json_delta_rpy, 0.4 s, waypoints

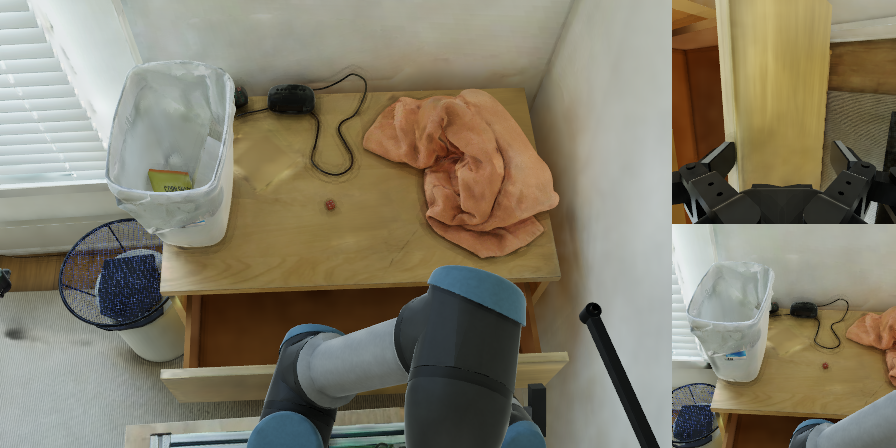R 163 -374 -66, 57 0 -82, -82 0 -57, 85. Camera -198 -68 1357, 45 -2 -89, -5 -100 0

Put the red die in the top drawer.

{"arm": {"position": {"x": -8.0, "y": 0.4, "z": 20.0}, "rotation": {"roll": -0.2, "pitch": 0.3, "yaw": -0.1}, "grip": 0.99}}
